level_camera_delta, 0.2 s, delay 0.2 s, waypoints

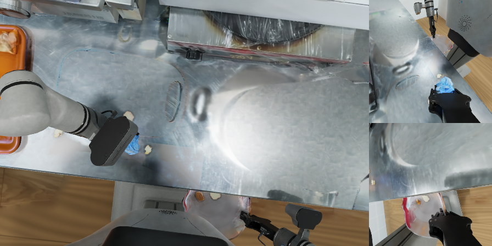R 212 870 -297, -47 87 15, 83 49 -26, 4. L -113 735 -56, 32 91 -25, -61 0 -79, 37. Camera 808, 4 100 -2, 100 -4 0

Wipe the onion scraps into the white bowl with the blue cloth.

R500500500500500500496 L493500501500500500463
